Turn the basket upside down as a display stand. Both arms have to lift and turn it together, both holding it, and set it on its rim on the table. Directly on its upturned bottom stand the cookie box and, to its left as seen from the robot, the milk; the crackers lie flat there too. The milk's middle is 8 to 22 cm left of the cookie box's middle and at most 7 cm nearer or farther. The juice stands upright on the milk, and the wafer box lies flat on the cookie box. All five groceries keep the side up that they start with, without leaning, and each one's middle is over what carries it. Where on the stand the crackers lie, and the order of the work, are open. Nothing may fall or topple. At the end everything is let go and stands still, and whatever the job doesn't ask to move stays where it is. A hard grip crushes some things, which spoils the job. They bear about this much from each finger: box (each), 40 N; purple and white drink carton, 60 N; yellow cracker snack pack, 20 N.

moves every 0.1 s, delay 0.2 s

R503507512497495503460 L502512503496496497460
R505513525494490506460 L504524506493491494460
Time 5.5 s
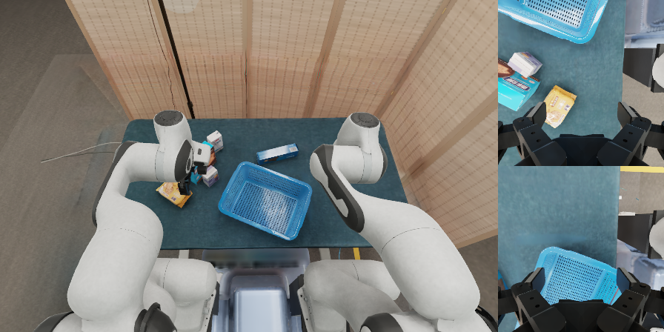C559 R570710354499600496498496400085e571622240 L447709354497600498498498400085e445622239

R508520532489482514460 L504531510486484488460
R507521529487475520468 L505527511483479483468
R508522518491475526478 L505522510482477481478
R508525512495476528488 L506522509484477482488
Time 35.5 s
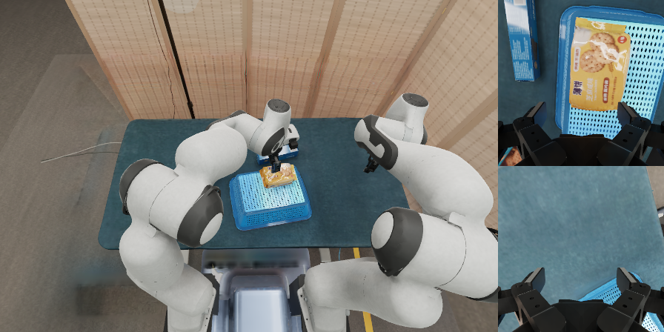C559 R615717382500600500462500407085e580616274 L518731391499600500532500405085e460620298

L444490513500485500500
L444493514500485500500
L443496514500485500500
L444498514500485500500
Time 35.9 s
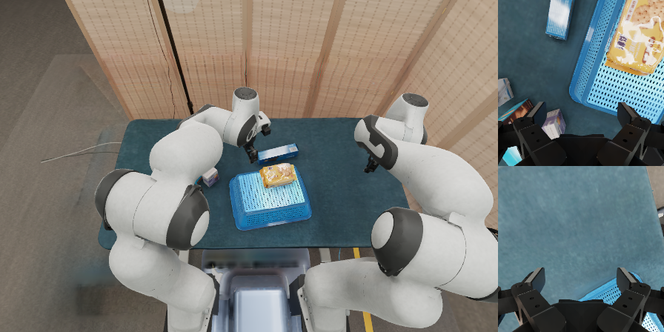C559 R615717382500600500462500407085e580616274 L493726397500600500553500415085e453618294

L444501514500485500500
L443503515500485500500
L443508516500486500500
L445512517499486500500
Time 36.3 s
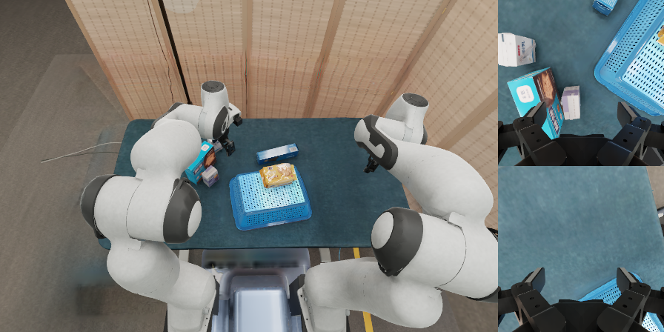C559 R615717382500600500462500407085e580616274 L467726403500600500572500430085e449618294

L455519514499489499500
L464523512500493499500
L483521506501497499500
L494517503
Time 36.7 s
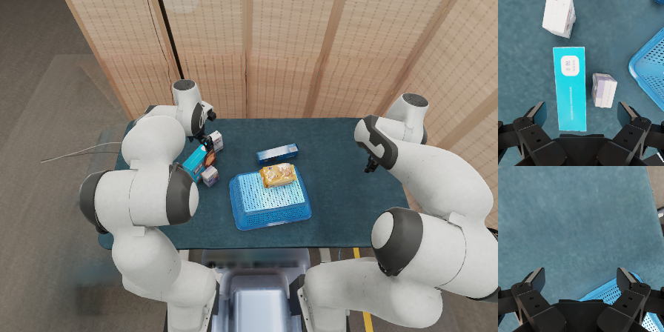C559 R615717382500600500462500407085e580616274 L445732409499600499583500445085e446620300

L502507500
L501502499
hold
hold
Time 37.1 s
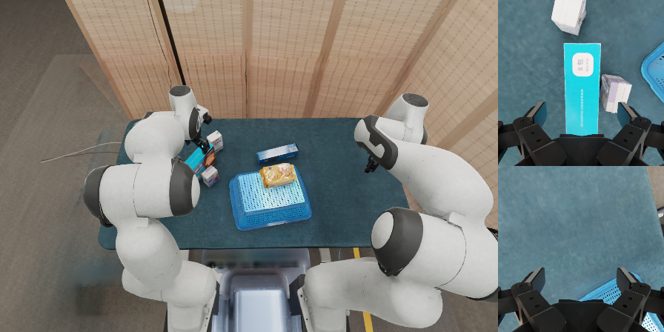C559 R615717382500600500462500407085e580616274 L441738411500600500584500446085e446621304

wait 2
L500511499
L499521499
L500533501
L500536502
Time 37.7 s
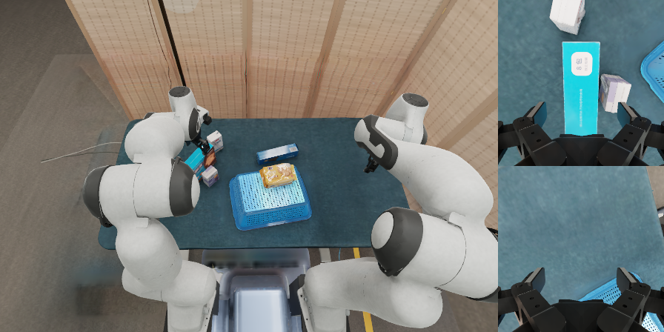C559 R615717382500600500462500407085e580616274 L441740410500600500584500446085e446622305

L501531502
L500525501
L500516501
L500513501
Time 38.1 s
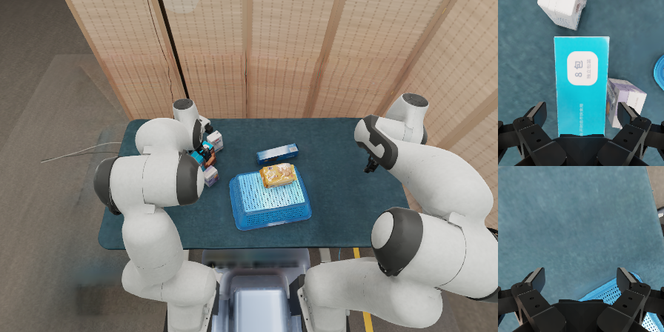C559 R615717382500600500462500407085e580616274 L441754410500600500584500446085e447625312

L500507501500500500462
L501503501500500500462
L501500501500500500466
L500500501500500500475
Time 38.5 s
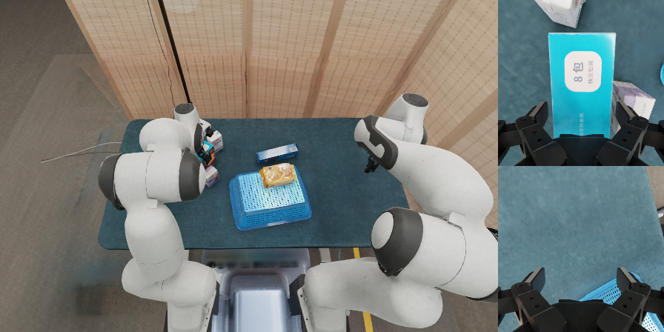C559 R615717382500600500462500407085e580616274 L441758410500600500584500446077e448627315

L500500500500500500485
L500500500500500500495
hold
hold
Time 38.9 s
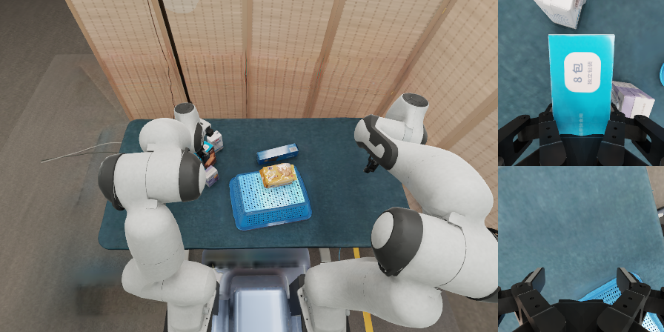C559 R615717382500600500462500407085e580616274 L441758410500600500584500446047e448626314

L500484500
L500466500
L500442500
L499433499
L504438496
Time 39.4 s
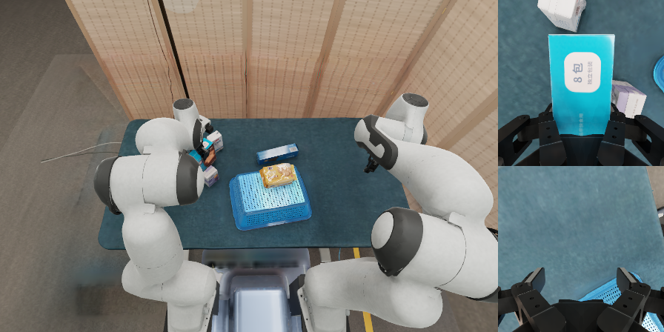C559 R615717382500600500462500407085e580616274 L442749411500600500584500446047e447624310

L509445494
L527457485499505501500
L540464478500508500500
L550473473500510500500
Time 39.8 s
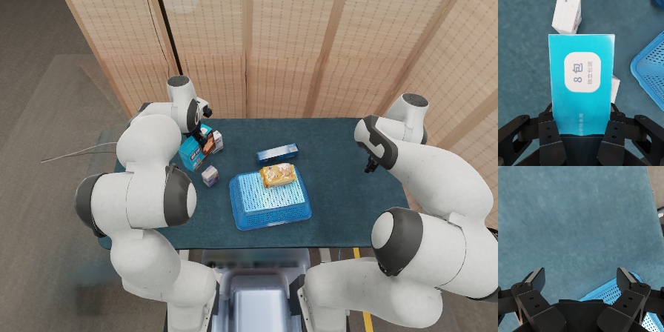C559 R615717382500600500462500407085e580616274 L445724409500600500583500445047e446619297

L548477473500512500500
L547481473500512501500
L549482473500512500500
L549485471500512500500
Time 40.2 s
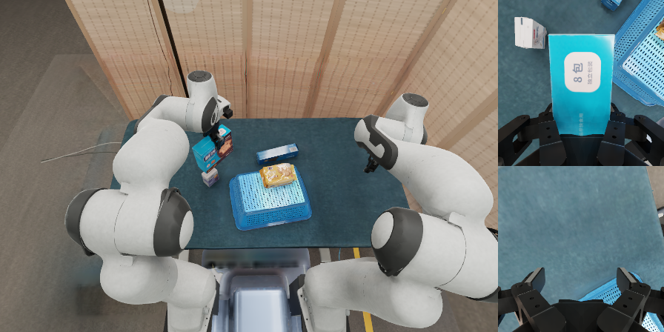C559 R615717382500600500462500407085e580616274 L466713399500600500573500432047e446616286

L549487472500512500500
L550490472500512500500
L551492472500512499500
L551494472500512499500
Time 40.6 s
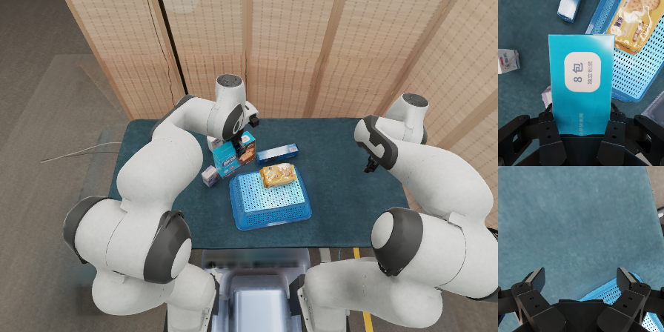C559 R615717382500600500462500407085e580616274 L488708388499600500559500419047e448615279

L550496472500512500500
L551500472500512500500
L551503474500512500500
L550512475500512500500
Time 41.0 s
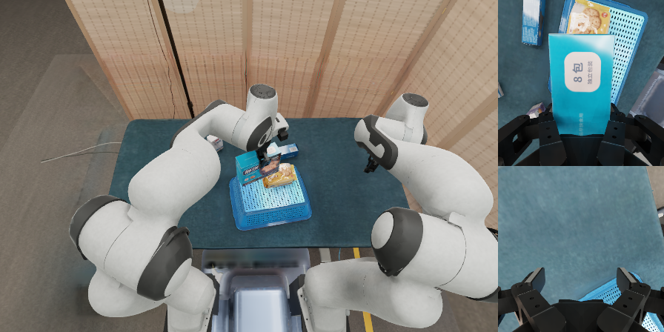C559 R615717382500600500462500407085e580616274 L510707376500600500542500409047e450615276

L549518476500512500500
L538528481500509499500
L528534487500506499500
L512532495
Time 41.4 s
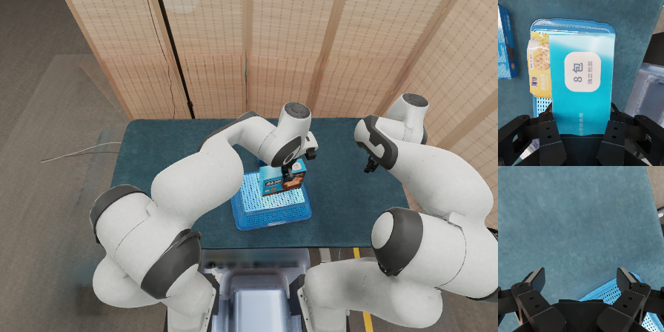C559 R615717382500600500462500407085e580616274 L532713365500600500525500403047e454616280

L505525499
L500508502
hold
L500496501
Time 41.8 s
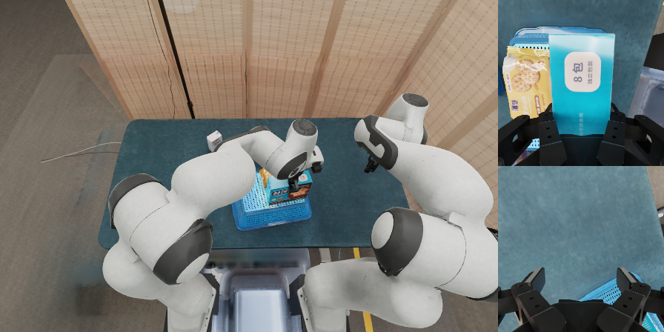C559 R615717382500600500462500407085e580616274 L537726362500600499521499402047e458617285

L499497500
L499498500
L499498500
hold
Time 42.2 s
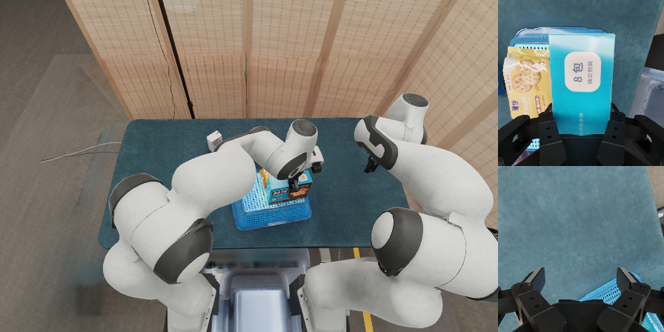C559 R615717382500600500462500407085e580616274 L537726363500600500521499402047e459617285

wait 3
L500505500
L500509499
L501513500
L501514501
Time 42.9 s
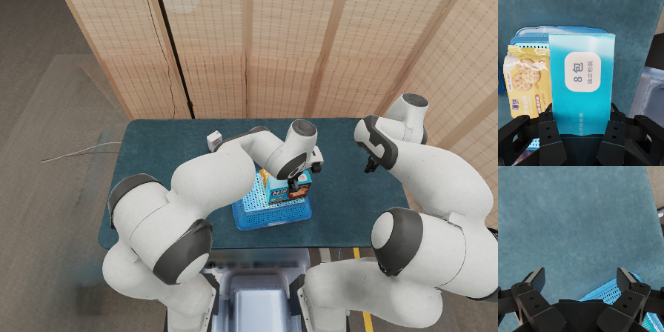C559 R615717382500600500462500407085e580616274 L537727362500600500521500402047e459617285

L501510501
L501507501
L501503501500500500525
L501502501500500500525
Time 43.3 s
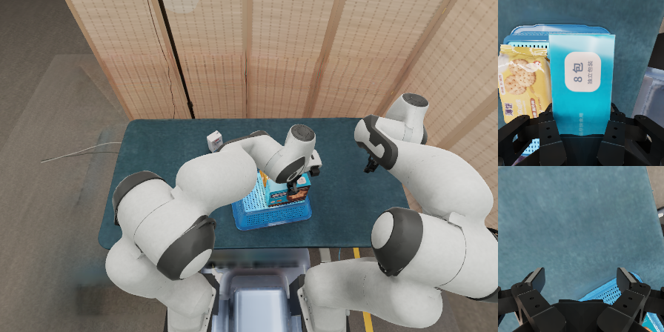C559 R615717382500600500462500407085e580616274 L537731362500600500521500402047e460617287

L501501501500500500522
L501501501500500500513
hold
hold
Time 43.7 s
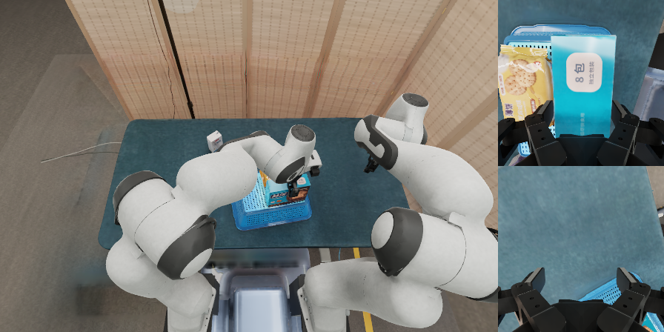C559 R615717382500600500462500407085e580616274 L537731362500600500521500402071e460617287

hold
hold
hold
hold
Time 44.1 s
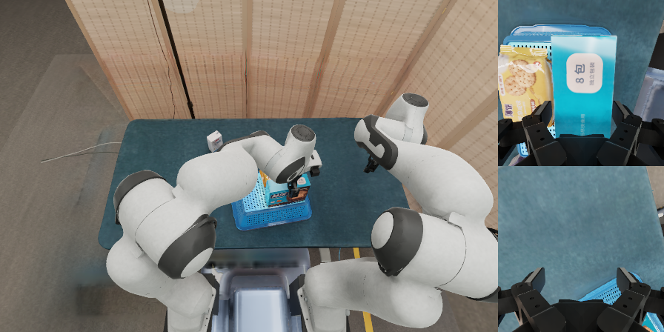C559 R615717382500600500462500407085e580616274 L537732363500600500521500402072e459617287

L500482500
L500464500
L497447500
L495447501
L481467518499499500505
L468483532499497500505
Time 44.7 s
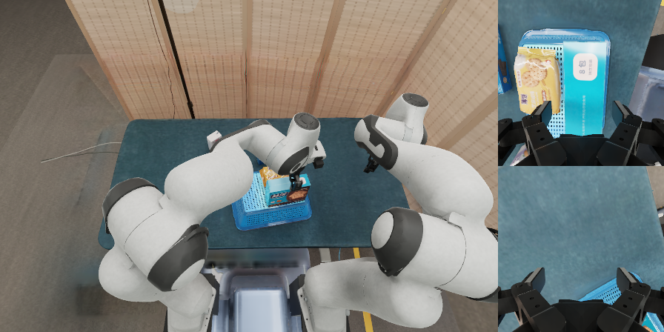C559 R615717382500600500462500407085e580616274 L537716363500600501521501402072e457616282

L456499543499494500500
L457502544500493500500
L458506544500493500500
L457509545500493500500
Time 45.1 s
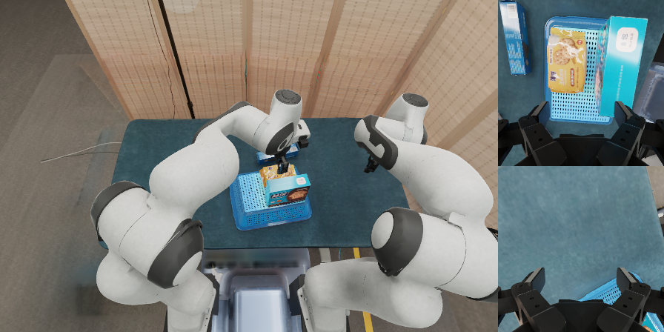C559 R615717382500600500462500407085e580616274 L522709377500600500528500404077e454616283

L457512545500493500500
L459513545500492500500
L459515544499492500500
L458516544499493500500
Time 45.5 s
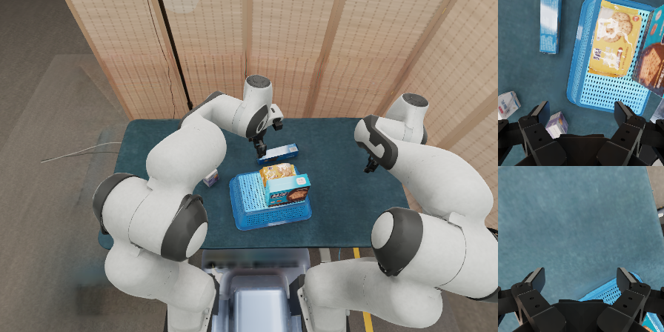C559 R615717382500600500462500407085e580616274 L503714396500600500540500408077e454618292

L459517545500493499500
L460518544500492499500
L461521543500492500500
L461522543500492500500
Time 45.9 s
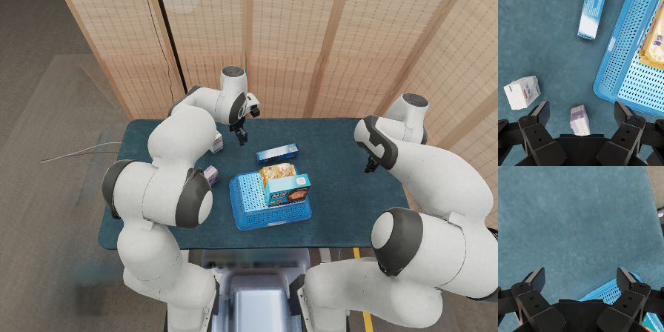C559 R615717382500600500462500407085e580616274 L483721415500600500551500414077e454622305

L462525542500492499500
L462528541500493499500
L469531536500495499500
L476532530500497500500
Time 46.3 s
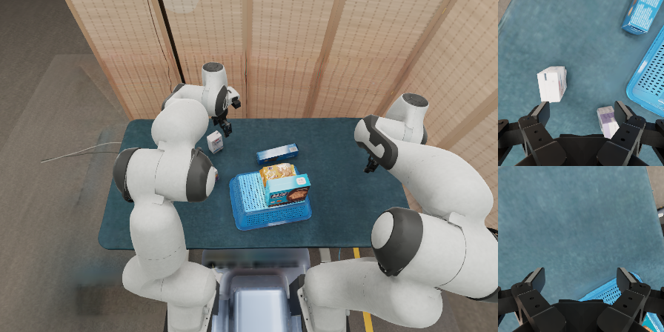C559 R615717382500600500462500407085e580616274 L465732433500600500562500422077e452630319

L487524517
L494517508
L501506501
hold
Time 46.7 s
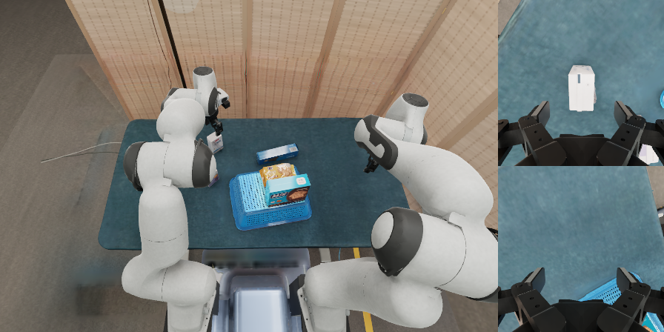C559 R615717382500600500462500407085e580616274 L456745443499600500565501424077e451639331

hold
hold
hold
hold
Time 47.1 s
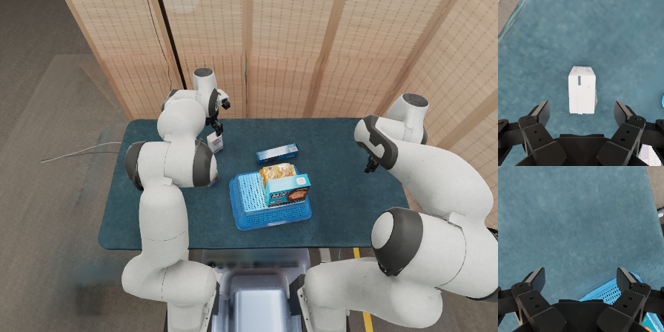C559 R615717382500600500462500407085e580616274 L456746443499600500565500424077e451640331

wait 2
L500510499
L500521500
L500533502
L500536502
L500530501
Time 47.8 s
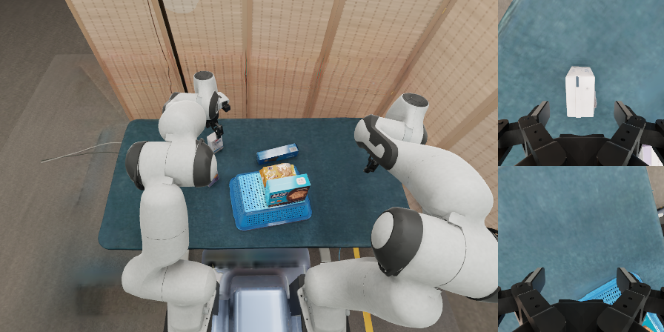C559 R615717382500600500462500407085e580616274 L456751443500600500565500424077e451641333

L500524501
L501516502
L501513502
L501506502500499499460
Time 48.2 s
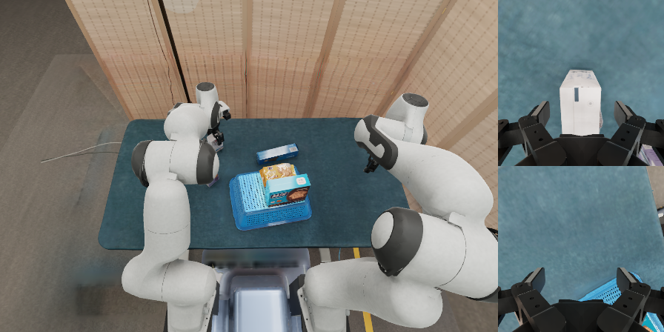C559 R615717382500600500462500407085e580616274 L456763443499600500565500424077e452646337

L500503502500499499460
L500500502500500500460
L500501501500500500460
L500501501500500500460
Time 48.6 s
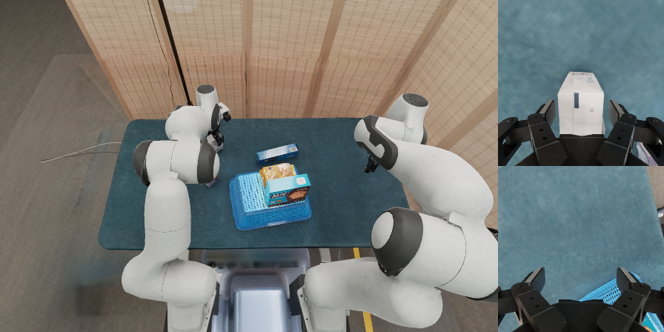C559 R615717382500600500462500407085e580616274 L456766443500600500566500425060e452647338

L500501501500500500460
L500501501500500500461
L500501501500500500462
L500501501500500500462
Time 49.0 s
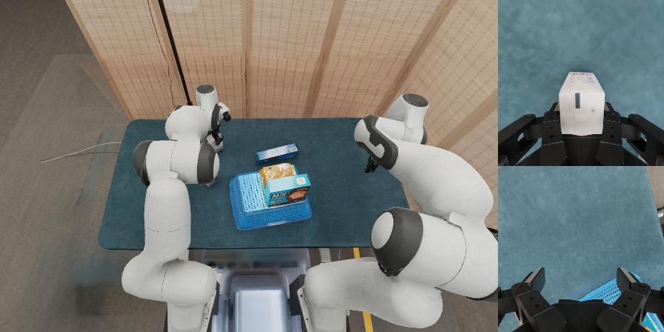C559 R615717382500600500462500407085e580616274 L456766443500600500566500425038e452647338

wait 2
L501485498
L503470495
L511455478500503500490
L519453461500506501490
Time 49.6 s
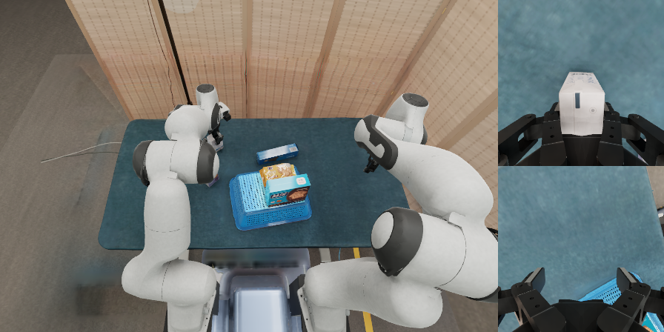C559 R615717382500600500462500407085e580616274 L456763443500600500566500424038e452645336

L525463450500508500490
L524468451500509500490
L522472451500509500490
L523473450501509500490
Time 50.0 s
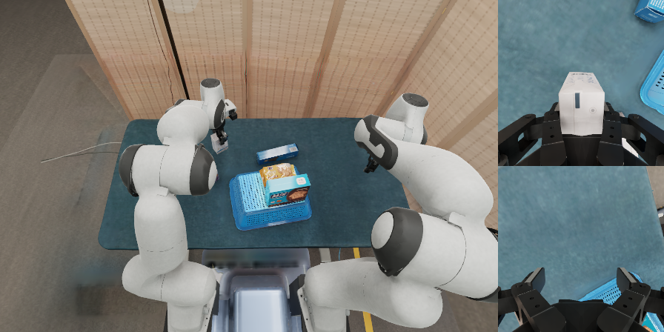C559 R615717382500600500462500407085e580616274 L465746428500600499558500418038e452631321

L526475447500509500490
L526477448500509500490
L525479448500509500490
L526480447501510500490
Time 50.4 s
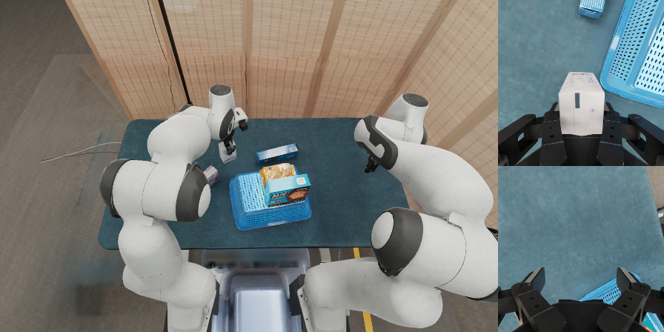C559 R615717382500600500462500407085e580616274 L477735407500600499546500411038e452621303

L526483445500510500490
L526485445500509500490
L526491446500508499490
L527494445500508499490
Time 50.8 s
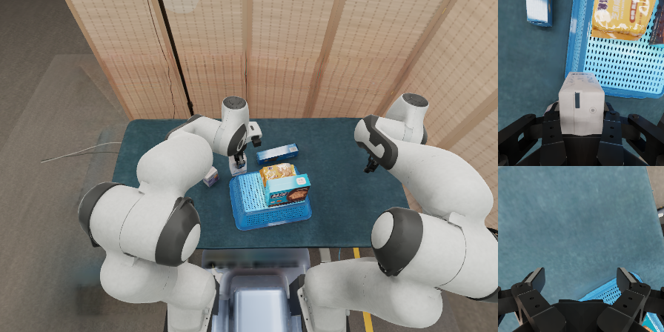C559 R615717382500600500462500407085e580616274 L489728386499600500532500405038e450616284

L522506453500506499490
L518513463500503499490
L508518482
L503516493
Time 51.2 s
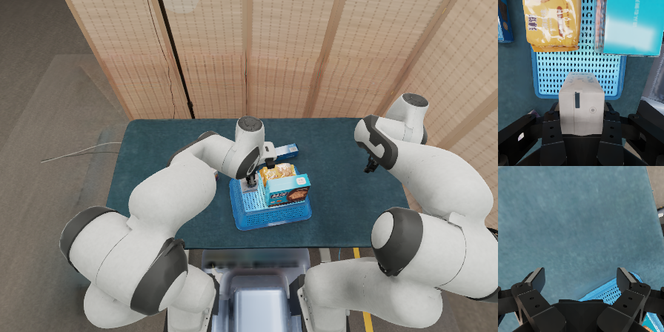C559 R615717382500600500462500407085e580616274 L500728365500600500521500402038e448615271

L500507501
L500502500
L500498500
L499498499
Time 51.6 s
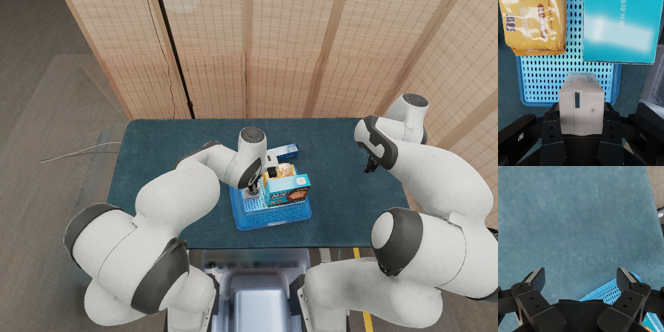C559 R615717382500600500462500407085e580616274 L501734362500600500521500402038e448615271

L499498499
L499498499
hold
hold
hold
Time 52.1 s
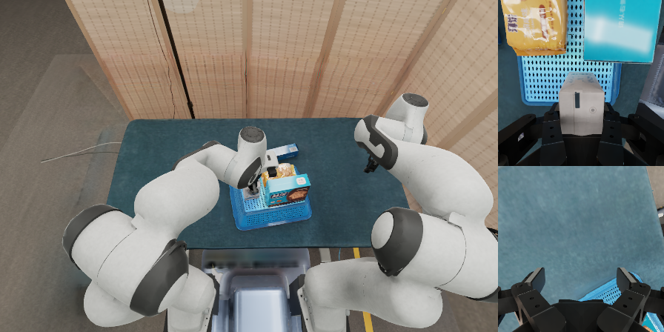C559 R615717382500600500462500407085e580616274 L501733362500600500521500402038e448615271

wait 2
L500505500
L500510499
L501514500
L502513501
L502509501
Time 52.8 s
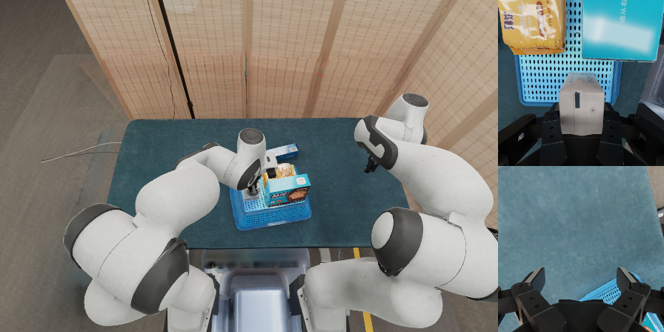C559 R615717382500600500462500407085e580616274 L501735362500600500521500402038e448615272

L501507500
L500504500500500501524
L500502501500500501524
L500501501501500501524
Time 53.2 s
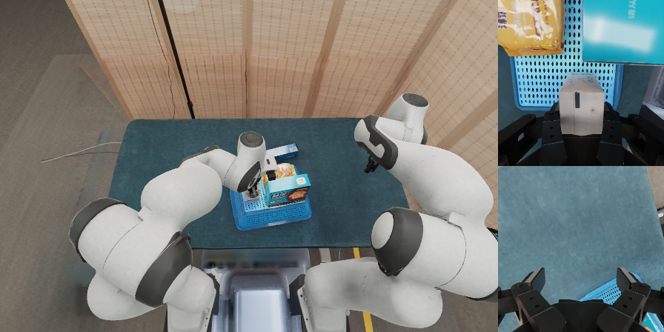C559 R615717382500600500462500407085e580616274 L501739362501600499521499402038e449615274

L500501500500500500517
L500502499500500500508
hold
hold
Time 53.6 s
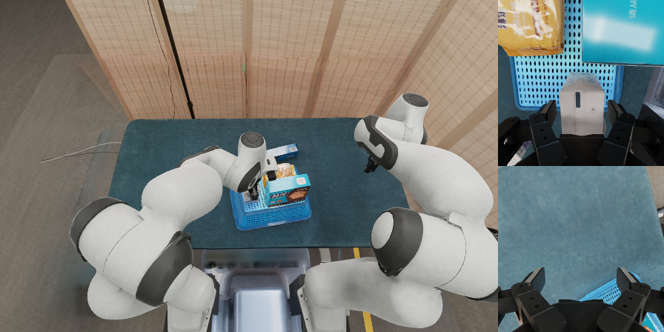C559 R615717382500600500462500407085e580615274 L501739362500600500521500402062e449615274

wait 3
R486504509 L500480500
R472508518500498500500 L500460500
R455514529499493500500 L496443501500499500515
R450516533499490500500 L493444503499499500515
R449516535500488500500 L477473516499494500511
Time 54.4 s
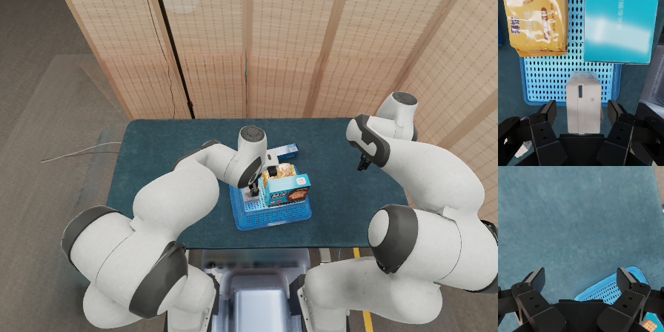C559 R606720387500600500466500406085e579616277 L501728362500600501521501402064e448615270

R451517534500487500500 L463495527499489500500
R452518533500487500500 L452518534499484501500
R452519533500487500500 L454523535500483500500
R450519533500487500500 L457527534500482500500
